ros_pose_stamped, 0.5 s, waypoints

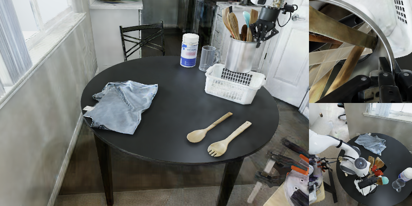R 542 -316 297, 7 1 -100, -100 -4 -7, 5. Camera 70 654 607, 65 -51 -56, -60 -80 2
pose: {position: {x: 0.5419, y: -0.3160, z: 0.2971}, orientation: {x: -0.721, y: 0.692, z: -0.024, w: 0.027}}
gripper: {position: 0.0048}

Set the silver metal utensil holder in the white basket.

pose: {position: {x: 0.5439, y: -0.3148, z: 0.1993}, orientation: {x: -0.721, y: 0.692, z: -0.025, w: 0.028}}
gripper: {position: 0.0000}
